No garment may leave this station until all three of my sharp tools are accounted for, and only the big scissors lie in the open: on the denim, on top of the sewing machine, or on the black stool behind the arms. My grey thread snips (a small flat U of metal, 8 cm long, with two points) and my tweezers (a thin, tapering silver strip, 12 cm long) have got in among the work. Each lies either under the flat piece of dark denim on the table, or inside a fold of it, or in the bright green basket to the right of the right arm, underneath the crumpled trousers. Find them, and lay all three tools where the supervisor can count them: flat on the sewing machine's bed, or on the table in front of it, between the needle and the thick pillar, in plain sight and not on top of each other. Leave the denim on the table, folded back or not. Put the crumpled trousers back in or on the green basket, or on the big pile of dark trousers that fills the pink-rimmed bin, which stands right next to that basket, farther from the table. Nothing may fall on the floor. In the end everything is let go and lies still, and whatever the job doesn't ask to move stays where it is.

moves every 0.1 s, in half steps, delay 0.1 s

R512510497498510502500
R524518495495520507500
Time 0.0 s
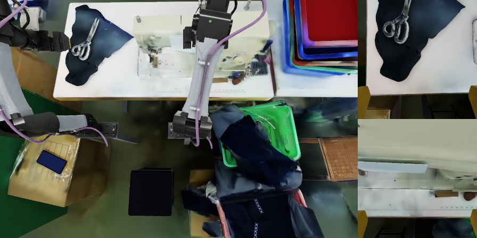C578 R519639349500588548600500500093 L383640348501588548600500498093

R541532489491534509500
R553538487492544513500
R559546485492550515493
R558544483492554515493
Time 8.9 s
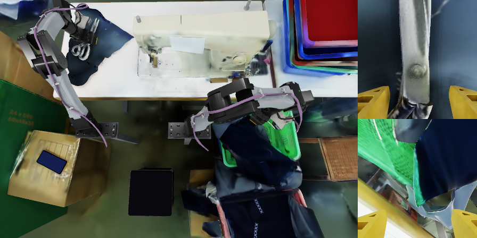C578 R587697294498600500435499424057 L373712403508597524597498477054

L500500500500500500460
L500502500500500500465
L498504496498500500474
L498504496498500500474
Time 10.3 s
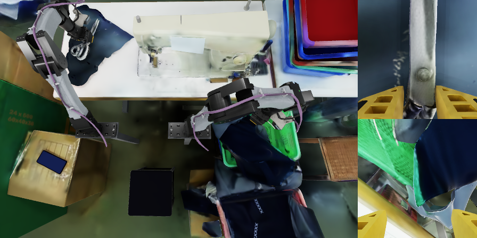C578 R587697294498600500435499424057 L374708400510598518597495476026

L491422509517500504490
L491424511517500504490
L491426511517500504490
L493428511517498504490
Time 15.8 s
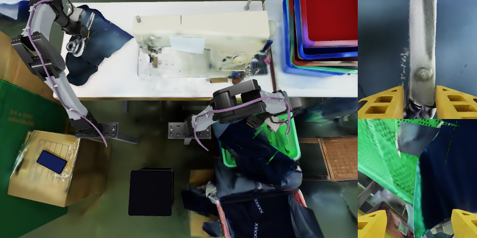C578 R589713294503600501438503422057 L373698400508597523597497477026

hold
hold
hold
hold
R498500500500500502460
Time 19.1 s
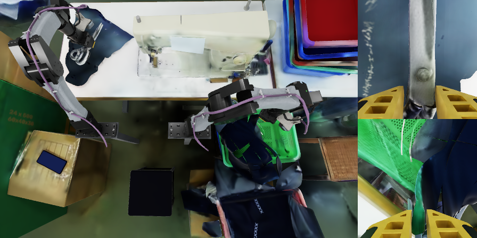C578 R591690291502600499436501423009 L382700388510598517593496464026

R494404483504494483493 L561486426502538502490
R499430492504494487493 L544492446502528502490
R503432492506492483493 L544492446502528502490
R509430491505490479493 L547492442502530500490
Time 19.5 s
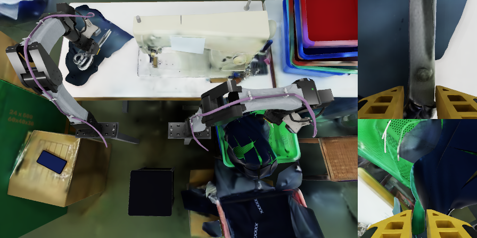C578 R590677287509600498435504424009 L389698379511598516587498451026

R514416484506492471493 L557492424500534500490
R517424490506492471493 L549490437500528500490
R522424481504490469493 L551490437502530500490
R527424472502488469493 L550494433502530498490
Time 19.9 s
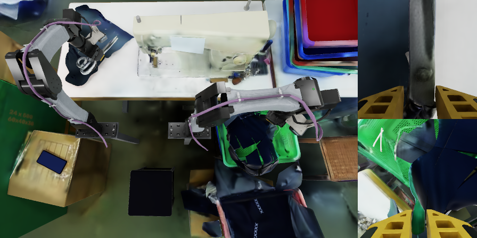C578 R589667284516599498435509424009 L396698371513598515581499441026

R531420462500486468493 L558500418498534498490
R529434472500486470493 L546498434498528498490
R529440460498484472493 L548498435500528498490
R530446448495482474493 L550500429498530496490
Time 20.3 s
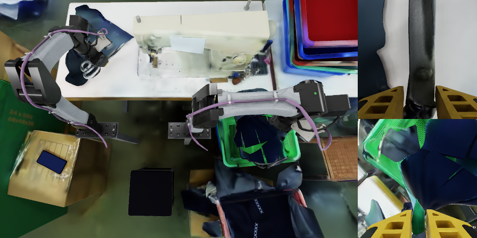C578 R589658278524597497436514424009 L403697362514598514573499431026

R533444429493482475493 L558502414496534497490
R533452445491484475493 L546500430496528497490
R533464439487482479493 L548502429496528497490
R532476431486480484493 L549504423495528495490
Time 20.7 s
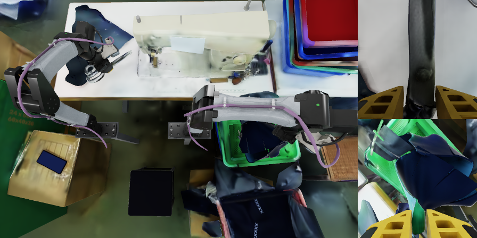C578 R589653268529596496438515423009 L410696354515598513564500423026

R533476411484480484493 L559508410493534495490
R539478428486482482493 L547506426493528495490
R546484432484478484493 L550506431493528495490
R549492427482478488493 L553508429493528495490
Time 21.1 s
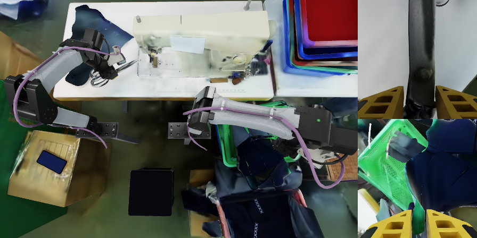C578 R587650256530595492440512421009 L418696346517598511553501415026

R553492411480478488493 L564510417491532495490
R551492423484482488493 L550508429493524495490
R549492421482480486493 L551508439493522495490
R548490415480478486493 L557512440491522495490
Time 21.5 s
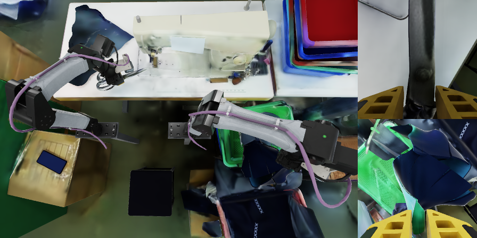C578 R588651246528595488443507418009 L427696339519598509539501408026

R547490397478480487493 L573514438491526495490
R549490411480482486493 L554514449491518495490
R551494411480482486493 L556516461493516495490
R551494407478480487493 L563520470491516495490
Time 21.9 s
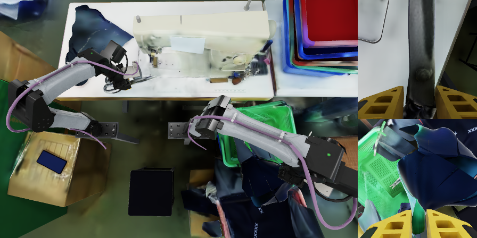C578 R588651235527595485446502416009 L437696332521598506527500404026

R553492391474480485493 L579524470491522495490
R551492407476482485493 L566520478493516495490
R554492404474480485493 L571512489495516493490
R556492398472480483493 L578508496497516492490
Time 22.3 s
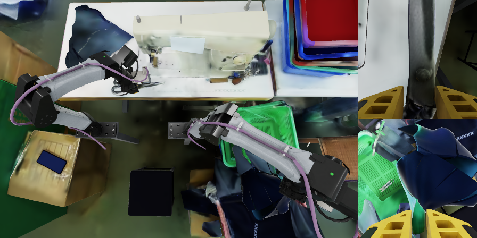C578 R588652225526595482449498414009 L446699329521598503518499402026

R553492378470480484493 L593512498495520493490
R551492393472484483493 L574514495495516495490
R551492391472482483493 L570514495495514495490
R550492387470482486493 L574514495493516495490
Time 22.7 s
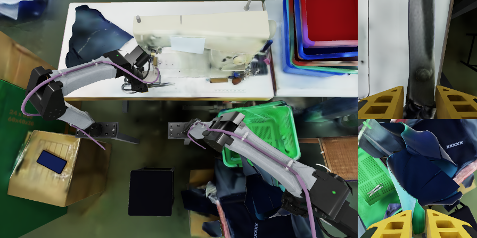C578 R588653214526594479453493412009 L458700330523597502509500400026

R550492373468482486493 L588516497493518495490
R548494389470484486493 L570516495493516495490
R548498389468482486493 L567516491493516495490
R546496387468480486493 L569516491493518495490
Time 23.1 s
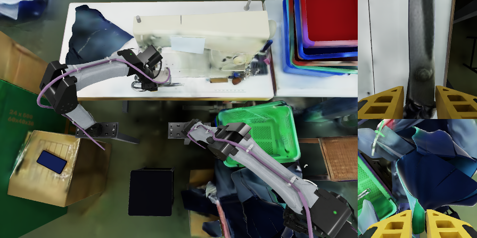C578 R589655202526593475456488411009 L469701332524597501502501400026

R548494371464480486493 L584518493493522495490
R546490385466484486493 L565518488492520497490
R546500387468484488493 L563518486492520497490
R544506386468482490493 L563518486492522497490
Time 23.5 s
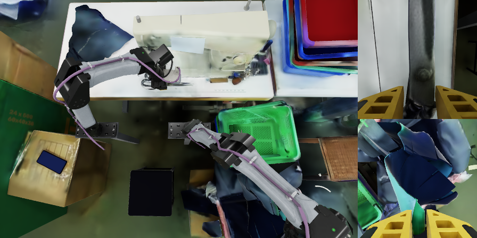C578 R589657191526592471461483410009 L481702334526596501496502400026

R541510378468484490493 L569520487492524499490
R535532381475486493493 L562524482492524499490
R534548389479486497493 L550528480490522501490
R537540411479486495493 L529526478490518503490
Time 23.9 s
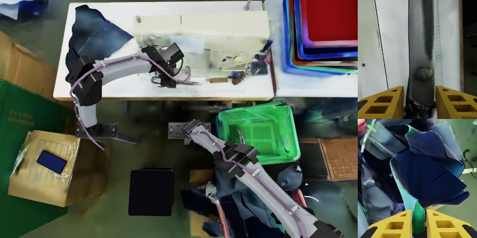C578 R590663180525592469465479409009 L492703336529596500489504401026

R538550431485486496493 L514538482490514503490
R536566449494488501493 L500548484488512503490
R535568455496488501493 L496544484488510503490
R533584460501488504493 L498546486490508501490
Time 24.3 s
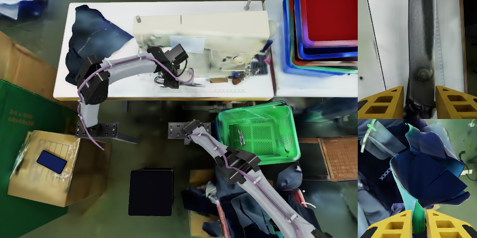C578 R590667174525591467466477409009 L495706336528596499485503401026

R526588468503490506493 L500542486492508499490
R525590473505490505493 L500542488492508499490
R523594475505490507493 L496544484490508501490
R522598479507490509493 L492548483490508501490
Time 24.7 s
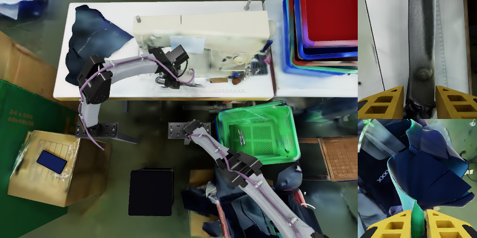C578 R591670172524591468466477409009 L496708337528596499485503401026

R520598481509488509493 L490546481490508503490
R520592481507488509493 L492542481490506501490
R520582483507488507493 L492538483490506501490
R524576481504488503493 L492538483490506501490
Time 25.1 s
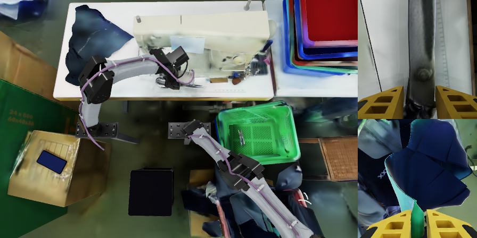C578 R591676173520594472467480408009 L496710337528596499484503401026

R527572472500490502493 L490540481490506503490
R534564465496490497493 L490540481488506503490
R538550463491492493493 L490540481488506503490
R535542459491492493493 L490538481488506503490
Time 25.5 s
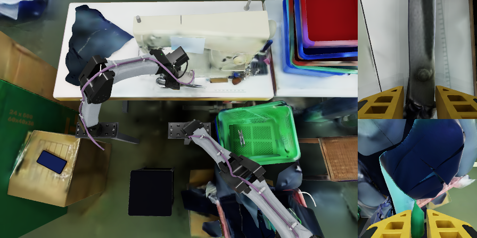C578 R590681175516596479470484406009 L496711337529596499484503401026

R533542460489492493493 L490534481490506503490
R533542460489494493493 L490532481490506501490
R533538460489494493493 L490532481490506501490
R533538460489494493493 L490526483490506501514
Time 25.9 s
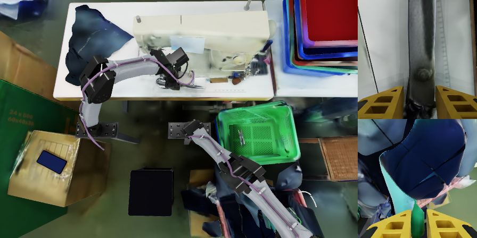C578 R590682175516596479470485406009 L496712336528596497484502401026

R533536460489494491493 L495518491494504501512
R529522458487498492493 L497512494496502501510
R524504455482500488493 L493514493
R522490453478502489493 L491512493497500504500
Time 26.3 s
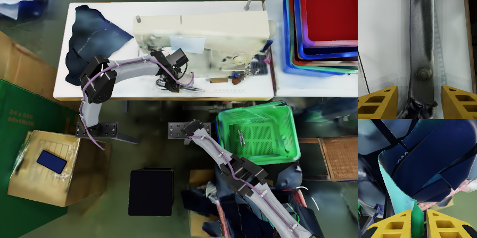C578 R591688176515598484474489404009 L496713335529595495482501402037

R522484453478502489493 L491510495
R522480453478504487493 L494506497
R522478453478504487493 L494504499
R522478453478504487493 L496502499
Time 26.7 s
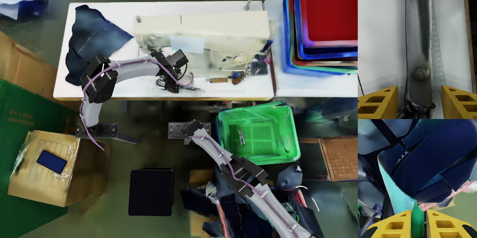C578 R591689176515598485474489404009 L495715335529596494481499402037

R522478453478504487493 L496500499
R522478453478504487493 L496502499
R522478453478504487493
R522478453478504487493
R522478453478504487493
R522478453478504487530 L498474500
R522478453478504487530 L500448498
R519480457480504488521 L485426494498488502500
R504490487493502495500 L475404495496478501500
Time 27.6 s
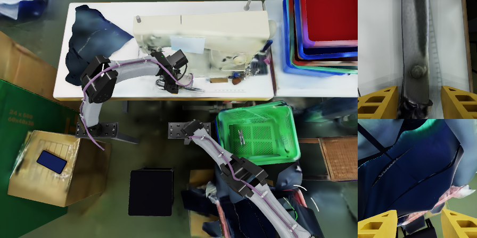C578 R594688171519595476473482405037 L494714334526596493481498402037

R499496504 L455404492494464501500
R496500515506500501500 L438404492494452501500
R489476524508500503500 L428420487492444503500
R484454530506500503500 L424438485491442505500
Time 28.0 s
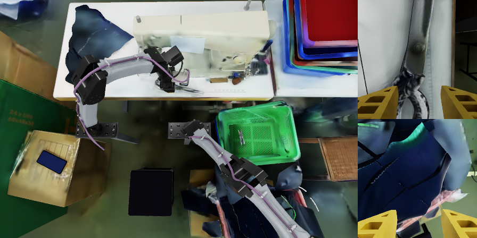C578 R595687168521594472472479406037 L487707333525597492496493400037

R482432547506500501500 L426446487491442507500
R480428563508500503500 L428448489493442507500
R481436561508498503500 L449450496498454502500
R483424577506498501500 L451452496500456502500
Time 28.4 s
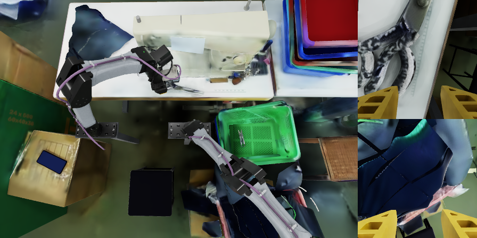C578 R593683171519595475471481406037 L476703330522597490522485404037

R490420594506498499500 L447454499500456502500
R494428596506498499500 L449458498502460504500
R503436602506496499500 L448456501502460504500
R503452604508498499500 L448458503502458504500
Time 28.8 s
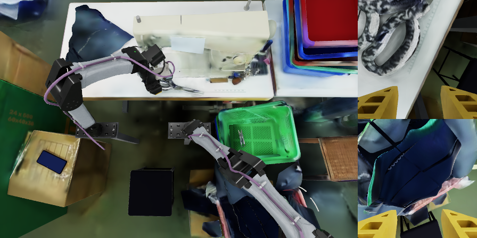C578 R591676180518596477471483406037 L469701328521597491540482410037

R499466603510498501500 L446462503502460504500
R501466603508500499500 L442462503503458506500
R505462602506500497500 L442464503503458506500
R504462598506500497500 L444466503503460506500
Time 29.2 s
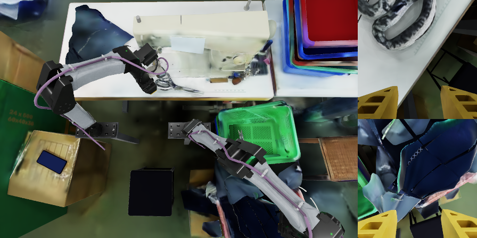C578 R592675194516597483472488405037 L462699328520597491556481420037

R506464598503502496500 L440468506503458508500
R505470600505504495500 L438470508503456508500
R502474595505504495500 L440472508503460508500
R504482594505508495500 L438474508503458508500
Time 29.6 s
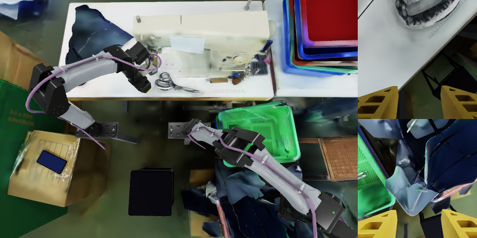C578 R593675208514598487472492404037 L454698328519598491571480433037

R504490594505512493500 L437474508503458508500
R503496590507512495500 L438476506503460508500
R503504586507516493500 L436476506505460507500
R504512582507520491500 L436476506505460507500
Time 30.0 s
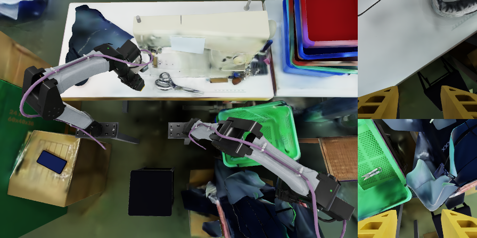C578 R593677222513599491468495405037 L446697329518598492583480448037

R502516578507522491500 L438478506505462509500
R507522574507524489500 L438478508503460510495
R511528569507528489500 L436478506503460510495
R508528563507528489500 L438480504503462510500
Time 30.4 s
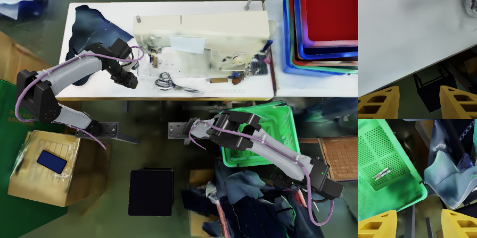C578 R593685232511599493459499409037 L438697330517598493592481465034

R510534563507530489505 L436478502503460510500
R510536561506530487505 L436480502503460512500
R509534557506530487500 L436480502503462512500
R511536557506530487500 L436482502503462512500
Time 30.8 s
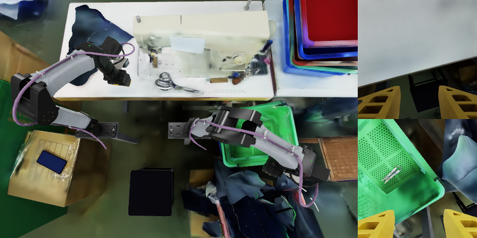C578 R593695241510599495446501416042 L430697331516598493597483484033

R513540557506532485500 L434482500503460512500
R513536557506530487500 L436482500503462512500
R513540557508532487500 L434482500503462512500
R517542556508534487500 L432482501504460514500
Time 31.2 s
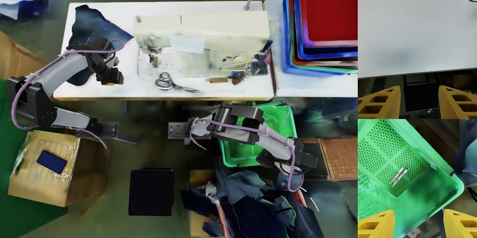C578 R593705249511599496434504425042 L421697333515599494599485503033

R513546555509532489500 L433484498504462514500
R509554557511532493505 L429484499504462514500
R510564559511532495505 L423486500504462514500
R505568556512530497500 L425486499504464514500
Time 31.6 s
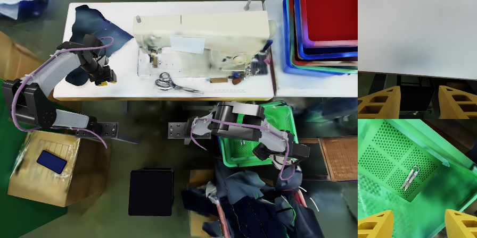C578 R594713256515599496424509436045 L412697334513599495597488523033

R503574556514530498500 L423488498504464514500
R503576554514532496500 L421490496502464514500
R507570552512530497500 L421490498502464514500
R502576550512528498500 L417490498502464514500
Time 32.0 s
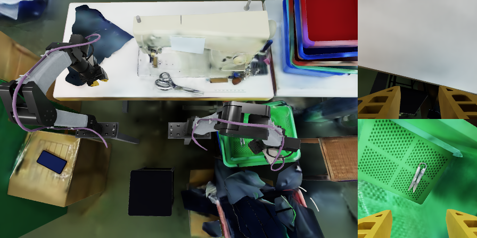C578 R594725262514599497415511449046 L401697335512599497591490541033

R504578548512528498500 L415494499502464514500
R502576544512526498500 L417496498502466514500
R497580541512526498500 L415500501500466516500
R497582539512524498500 L412504505500464516500
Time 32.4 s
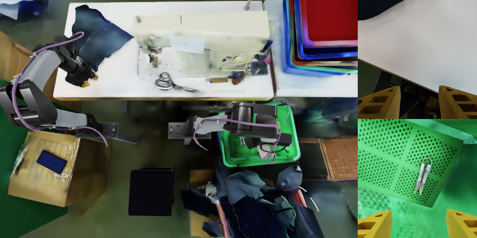C578 R595737267514599498409512462046 L389698335511599499581492558033

R498576534512522498500 L414504509500466516500
R496580531512520498500 L409502516502464516500
R496582529512520498500 L404496520504464518500
R495578527512516498500 L407492526506466517500
